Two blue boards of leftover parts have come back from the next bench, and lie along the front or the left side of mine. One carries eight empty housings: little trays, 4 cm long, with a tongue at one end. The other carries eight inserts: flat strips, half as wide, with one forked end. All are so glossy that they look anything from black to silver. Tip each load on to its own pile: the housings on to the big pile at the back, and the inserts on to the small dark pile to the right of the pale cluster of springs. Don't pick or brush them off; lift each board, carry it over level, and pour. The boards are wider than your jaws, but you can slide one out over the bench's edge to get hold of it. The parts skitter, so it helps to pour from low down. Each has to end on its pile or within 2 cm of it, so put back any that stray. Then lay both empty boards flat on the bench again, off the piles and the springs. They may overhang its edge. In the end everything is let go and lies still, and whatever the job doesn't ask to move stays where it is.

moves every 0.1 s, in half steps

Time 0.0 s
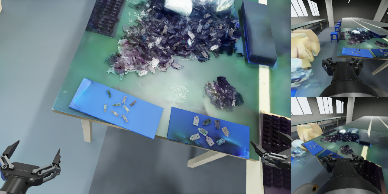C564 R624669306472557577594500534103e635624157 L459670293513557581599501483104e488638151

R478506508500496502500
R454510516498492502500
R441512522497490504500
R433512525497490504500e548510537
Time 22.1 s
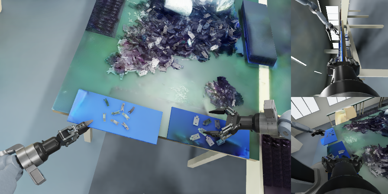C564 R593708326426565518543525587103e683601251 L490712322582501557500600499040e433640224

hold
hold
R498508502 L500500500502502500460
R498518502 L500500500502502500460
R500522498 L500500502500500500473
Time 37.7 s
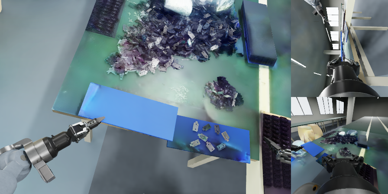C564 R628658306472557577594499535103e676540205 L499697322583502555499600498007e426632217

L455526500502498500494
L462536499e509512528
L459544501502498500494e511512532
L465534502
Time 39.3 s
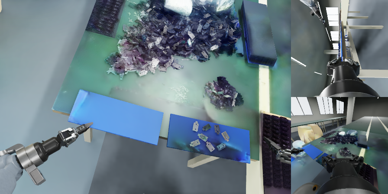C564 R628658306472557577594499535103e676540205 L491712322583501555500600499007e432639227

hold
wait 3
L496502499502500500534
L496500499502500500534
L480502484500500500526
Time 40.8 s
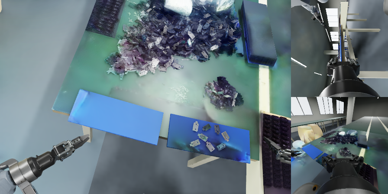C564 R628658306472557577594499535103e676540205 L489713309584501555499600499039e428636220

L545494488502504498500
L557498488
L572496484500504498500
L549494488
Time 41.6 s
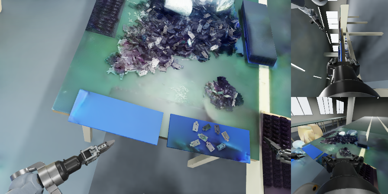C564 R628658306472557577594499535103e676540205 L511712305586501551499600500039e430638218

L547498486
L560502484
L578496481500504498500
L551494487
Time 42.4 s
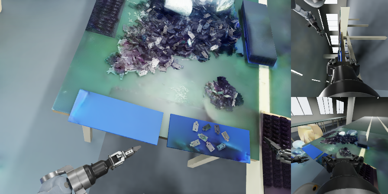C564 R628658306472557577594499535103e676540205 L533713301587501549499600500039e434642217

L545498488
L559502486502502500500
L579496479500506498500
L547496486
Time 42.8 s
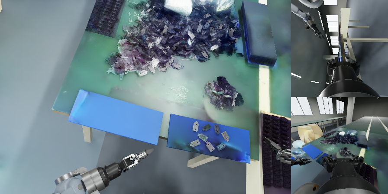C564 R628658306472557577594499535103e676540205 L545713299588501547499600499039e438646217

L544498492e522520490
L560502494e532528491
L579494492501502496500
L546496494
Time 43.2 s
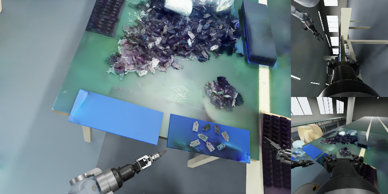C564 R628658306472557577594499535103e676540205 L557712297589501546500600499039e443651216

L541498507
L547502519
L554496518
L539502511
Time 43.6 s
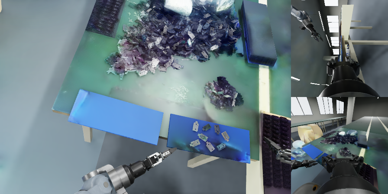C564 R628658306472557577594499535103e676540205 L566712300589500546500600500039e448654218

L523502506
L521500506
L519502507
L519500507
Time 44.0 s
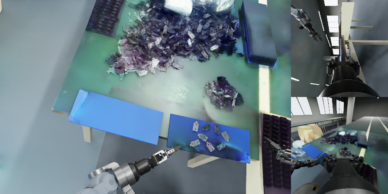C564 R628658306472557577594499535103e676540205 L571712303589500546500600500039e451656219

L515502505
L513502504
L511502504
L511502504
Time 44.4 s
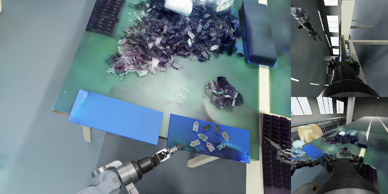C564 R628658306472557577594499535103e676540205 L573712304589500546500600500039e453657220

L514500502
L510500502
L504500499
hold
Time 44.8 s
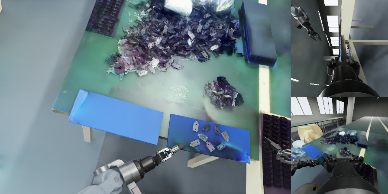C564 R628658306472557577594499535103e676540205 L574712305589500546500600500039e454657221

hold
hold
hold
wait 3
L502500500500502500460
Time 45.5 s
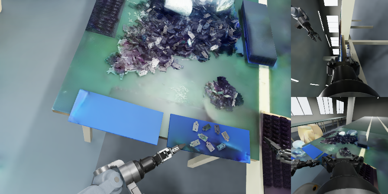C564 R628658306472557577594499535103e676540205 L575712304589501546500600500039e454657221

L500500500500502500460
L500490500500500500473
L500480500500500500492
L500458500500500500494
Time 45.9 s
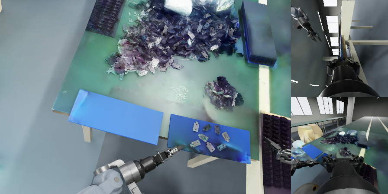C564 R628658306472557577594499535103e676540205 L575711304589502545498600499007e452657221

L500436502500500498494
L503418505503500496494
L505412505
L504440503
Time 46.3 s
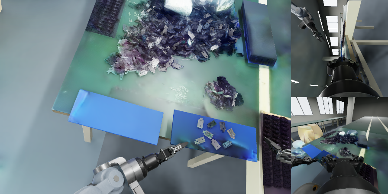C564 R628658306472557577594499535103e676540205 L575700304589502545498600499007e447653219

L502470502
L500492502
L500494502
L500494502
L500494502
L500494502
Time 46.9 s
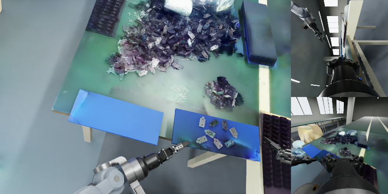C564 R628658306472557577594499535103e676540205 L575697304589501545499600500007e446653219

hold
hold
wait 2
L488490520
L479482541500498500494
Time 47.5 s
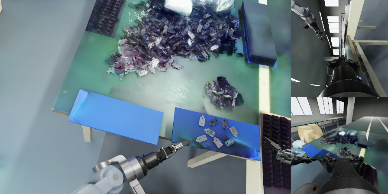C564 R628658306472557577594499535103e676540205 L574696305589501545500600499007e446653219

L469474560502494500494
L471472560
L471474560500496500494
L479484539
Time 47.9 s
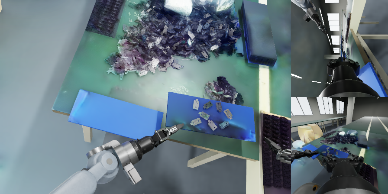C564 R628658306472557577594499535103e676540205 L567689318587500549500600500007e444651223

L479492537500496502494
L475492550
L465484569502494502494
L473492548e504502511
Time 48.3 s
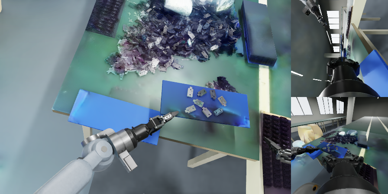C564 R628658306472557577594499535103e676540205 L563687327586500551500600500007e444650226

L476502543
L474504554498496500494
L465500571500492500494
L476500546
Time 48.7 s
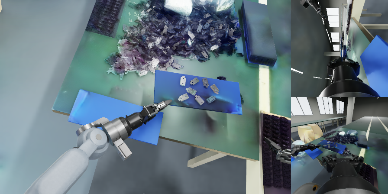C564 R628658306472557577594499535103e676540205 L557687339584501554499600500007e445651230

L476504544
L472502556500496500494
L465500573502492500494
L477500547
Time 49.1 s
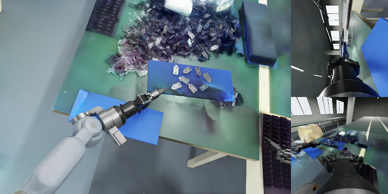C564 R628658306472557577594499535103e676540205 L552687348583500556499600500007e446651235

L477502547500496500494
L472502556498496500494
L463498571500494500494
L473500550
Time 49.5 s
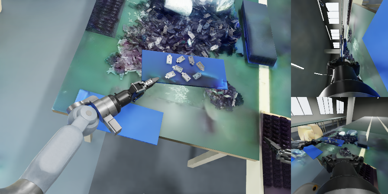C564 R628658306472557577594499535103e676540205 L546687360581500558499600500007e449650241

L476504546500496500494
L474504556500496500494
L465500571500494500494
L473500550
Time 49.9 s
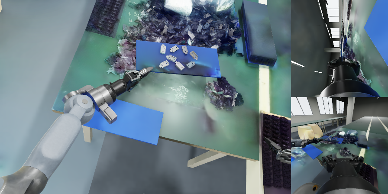C564 R628658306472557577594499535103e676540205 L540687371580500560500600500007e452650248

L473502548498494502494
L472502556498494502494
L465496569498494500494
L473498550
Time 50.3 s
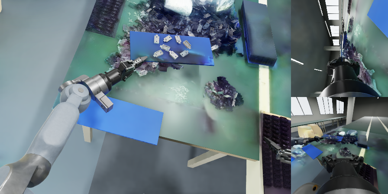C564 R628658306472557577594499535103e676540205 L535687381578501563500600499007e454648254

L482500533484496499494e490480523
L487500528468498498494e477474516
L495490519464500500494
L502484513464500500494
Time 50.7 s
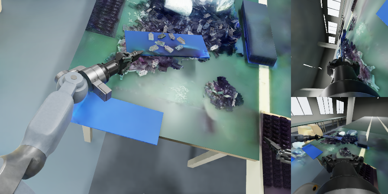C564 R628658306472557577594499535103e676540205 L532688386577516562501597475007e451645257

L505484507472502499494
L502484511480502498494
L498492512480500498494
L498496512478500500494e492478523
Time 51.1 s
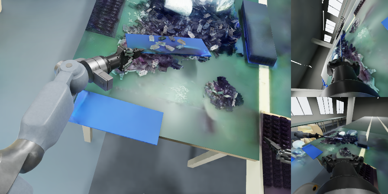C564 R628658306472557577594499535103e676540205 L533686387577524558502591460007e450642259

L498490514478500500494e491474527
L498488514478500500494
L498488512480500500494
L498486512482500499494
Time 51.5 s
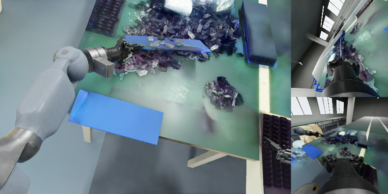C564 R628658306472557577594499535103e676540205 L532684390577534553503582443007e450638264

L500482512484500499494
L500484514486500500494
L500486514488500500494
L498486512488500500494
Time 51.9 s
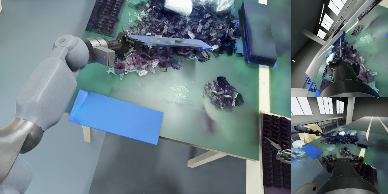C564 R628658306472557577594499535103e676540205 L533681392578539549503576435007e451635268

L498488512486500500494
L498486514486500500494
L500486514486500498494
L498488514486500498494
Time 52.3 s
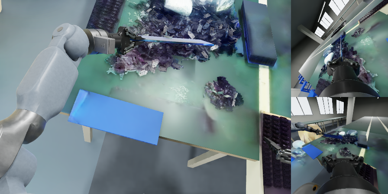C564 R628658306472557577594499535103e676540205 L533679394578544545503568427007e452633273

L498492512488500500494
L496492511490500500494
L499494508
L497498504
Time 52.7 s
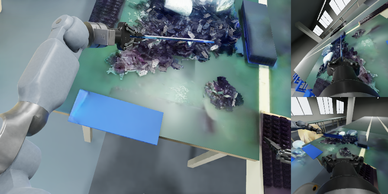C564 R628658306472557577594499535103e676540205 L532678395578546542503564424007e454631275

hold
hold
L501486492508500501494
L503470484516500501494
L513476460520502500494
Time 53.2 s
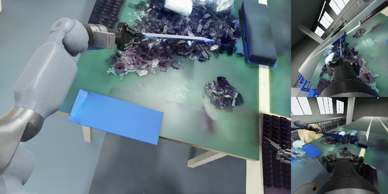C564 R628658306472557577594499535103e676540205 L532675394578544545504569427007e451632273

L527490438524504500494
L530502436520506502494
L534504437516506501494
L532504437518506501494
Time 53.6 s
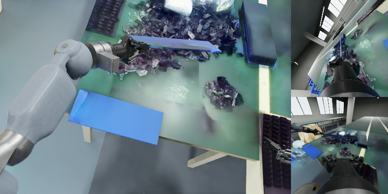C564 R628658306472557577594499535103e676540205 L537674382578536550502580440007e444636260

L533512427520506502494
L523508453512506500494e494522462
L524508454510506500494e500522465
L525504450518502499494
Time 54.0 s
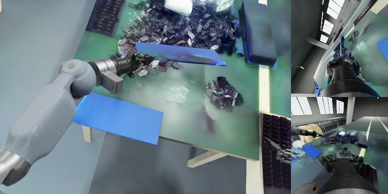C564 R628658306472557577594499535103e676540205 L542676372580530552500587450007e442640252

L531516430520506500494
L521512453510504500494
L520510457510504500494
L526508448520504500494
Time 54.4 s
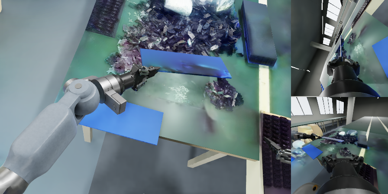C564 R628658306472557577594499535103e676540205 L546677362581524554499592461007e440642244

L533520429520506500494
L523516451508504499494
L519510459511504498494
L523510449520504500494
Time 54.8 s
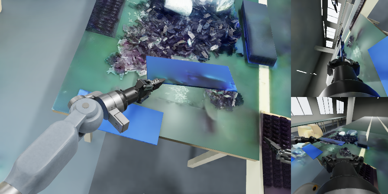C564 R628658306472557577594499535103e676540205 L551679352583516554498596473007e440645238

L531524428518506499494
L520516455508504499494e508516469
L519514461508502499494e509516471
L527510452514502499494
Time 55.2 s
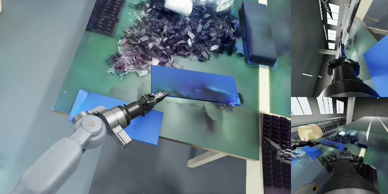C564 R628658306472557577594499535103e676540205 L555683342584511554498599483007e441647231

L537522431514506499494
L524514456509504497494
L521514461504504499494
L527516450508504499494
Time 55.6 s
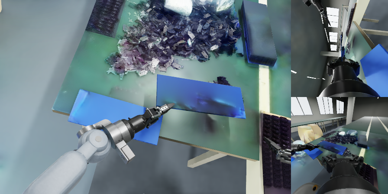C564 R628658306472557577594499535103e676540205 L560686332585506552498600491007e442649227

L537524431508506499494
L526514456
L523512461502504498494
L529516450506504499494
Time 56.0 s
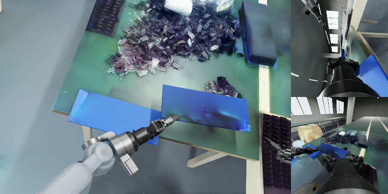C564 R628658306472557577594499535103e676540205 L565689322587504550498600495007e443650223

L539526430504506499494e518514469
L524516456e512512478
L518516465502502498494
L524522454504504499494
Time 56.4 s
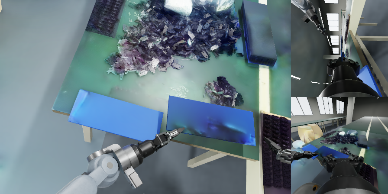C564 R628658306472557577594499535103e676540205 L570692313588502547499600499007e445652219

L536534435502506498494
L526548454
L512556478
L504558489
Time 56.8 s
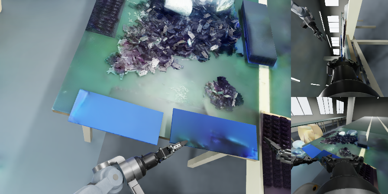C564 R628658306472557577594499535103e676540205 L574701305589500546500600500007e449655218

L504548489502502502494
L506530491
L502524498
L502522498
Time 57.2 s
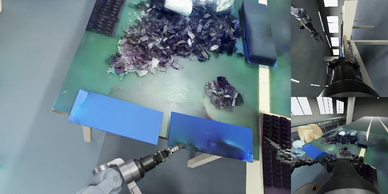C564 R628658306472557577594499535103e676540205 L574707304589500545499600500007e452656218

L505522497
L505520497
L505516497
L503514496
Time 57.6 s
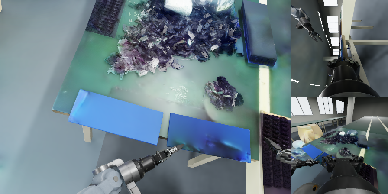C564 R628658306472557577594499535103e676540205 L574711304589501545499600500007e454657219

L503514496
L505514497
L505510495
L505506495
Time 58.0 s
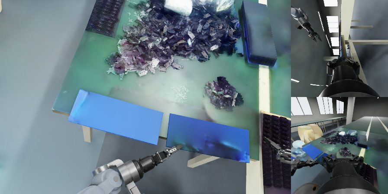C564 R628658306472557577594499535103e676540205 L574712305589500545500600501007e455658220

L505504495
L503504494
L503504494
L503504494
L503504496
L503504496
L503504496
L500504498
L500502498
hold
L500502498498500500534
L500502498498500500534
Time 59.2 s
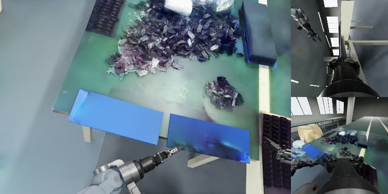C564 R628658306472557577594499535103e676540205 L575713304590500545499600500022e454658220

L481500493500498500526
L462498487500498500509
L441500479
L433496476
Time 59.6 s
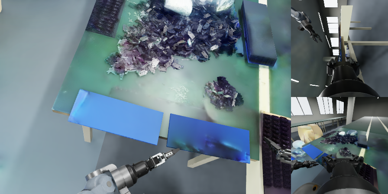C564 R628658306472557577594499535103e676540205 L569713300590501545499600500039e451656217

L445496480
L447476478
L439452475
L447446480
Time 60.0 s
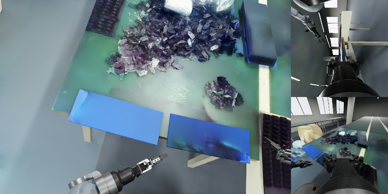C564 R628658306472557577594499535103e676540205 L555709293589502545499600499039e440648212

L468442488
L488460498
L495484503
L497494506
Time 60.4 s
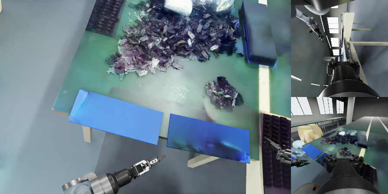C564 R628658306472557577594499535103e676540205 L553703292590501545499600500039e436644210

L497496506
L497498504
hold
hold
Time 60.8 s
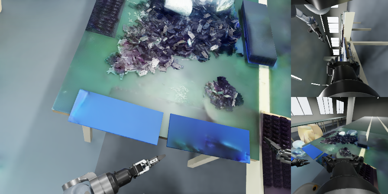C564 R628658306472557577594499535103e676540205 L553703292589501545499600500039e436644210

hold
hold
hold
hold
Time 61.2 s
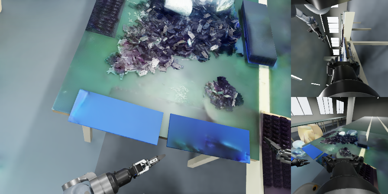C564 R628658306472557577594499535103e676540205 L553703292589501545499600500039e436644210

hold
hold
hold
hold
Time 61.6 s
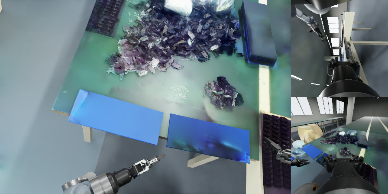C564 R628658306472557577594499535103e676540205 L553703292589501545499600500039e436644210

hold
hold
hold
hold
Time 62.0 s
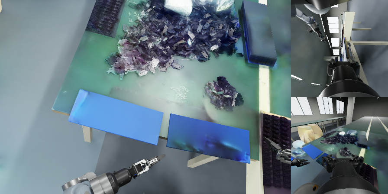C564 R628658306472557577594499535103e676540205 L553703292589501545499600500039e436644210

done
